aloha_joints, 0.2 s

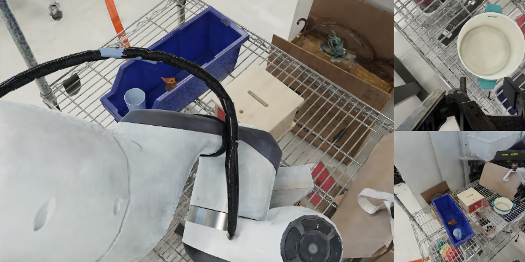R joints -5 26 -11 -124 49 150 71, 578 -132 129, 25 26 -93, 77 -63 3, 48. Camera 315 -229 903, 37 37 -86, 71 -71 0
[-0.090, 0.448, -0.193, -2.156, 0.861, 2.610, 1.242, 0.57]

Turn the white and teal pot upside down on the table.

[-0.158, 0.466, -0.178, -2.148, 0.944, 2.594, 1.161, 0.57]
